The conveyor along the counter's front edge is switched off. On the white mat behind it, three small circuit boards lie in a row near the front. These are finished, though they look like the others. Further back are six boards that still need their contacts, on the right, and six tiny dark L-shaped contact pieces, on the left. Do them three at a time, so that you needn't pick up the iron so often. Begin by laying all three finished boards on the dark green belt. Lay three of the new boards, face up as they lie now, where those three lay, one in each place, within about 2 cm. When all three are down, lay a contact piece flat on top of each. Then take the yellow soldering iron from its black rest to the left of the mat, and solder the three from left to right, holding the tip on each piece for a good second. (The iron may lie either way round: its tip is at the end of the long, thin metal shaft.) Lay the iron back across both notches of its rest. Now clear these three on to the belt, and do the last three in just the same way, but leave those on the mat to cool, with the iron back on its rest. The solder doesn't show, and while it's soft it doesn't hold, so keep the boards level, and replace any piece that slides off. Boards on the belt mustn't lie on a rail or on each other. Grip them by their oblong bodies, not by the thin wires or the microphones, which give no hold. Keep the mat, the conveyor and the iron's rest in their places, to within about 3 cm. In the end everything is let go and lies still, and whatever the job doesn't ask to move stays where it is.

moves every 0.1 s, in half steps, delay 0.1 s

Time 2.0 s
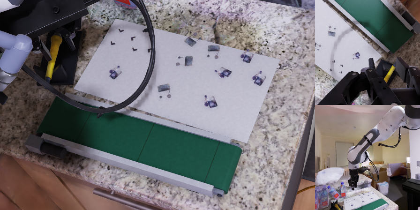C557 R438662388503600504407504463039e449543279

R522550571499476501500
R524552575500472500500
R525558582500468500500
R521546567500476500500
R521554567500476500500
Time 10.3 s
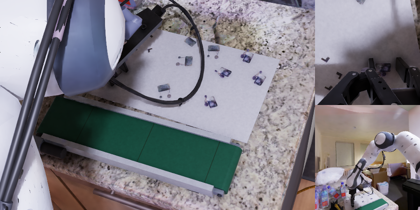C557 R449712407501600499432500427039e458569319

R499510507
R499510504
R499510504
R500510503
R499508501
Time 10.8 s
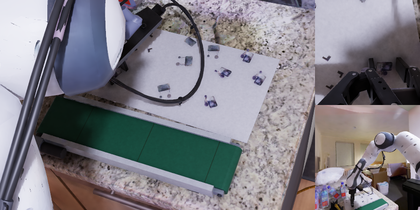C557 R449712408501600500432500427039e458570319

R500508500
R499508499
R499508499
R499508499
R499508499
R499508499
R499504499500500500461
R499500499500500500461
R500500497500500500465
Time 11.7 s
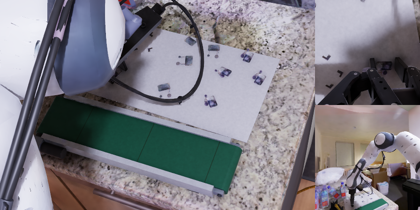C557 R448712408501600500432500427026e457570319

R504502496499500501474
R506498494499500501479
R506498494499500501479
R506478494499506501479
R506458494499510501490
R494426480499524501490
R482396462499536501490
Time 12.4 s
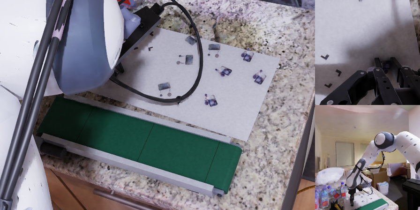C557 R449711409501600500429501429021e457568318

R463398435499540501490
R449412406497540500490
R447434389494538500490
R447452381496538501490
R451460382497538500490
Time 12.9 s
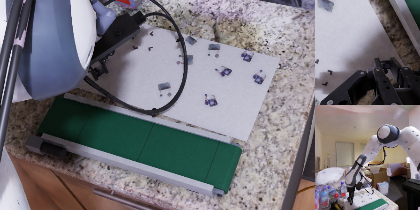C557 R440703400501600499415500448021e453561311

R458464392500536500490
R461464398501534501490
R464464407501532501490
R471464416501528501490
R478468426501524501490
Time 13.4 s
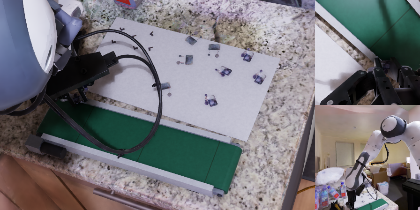C557 R432703387501600499407500464018e449556305

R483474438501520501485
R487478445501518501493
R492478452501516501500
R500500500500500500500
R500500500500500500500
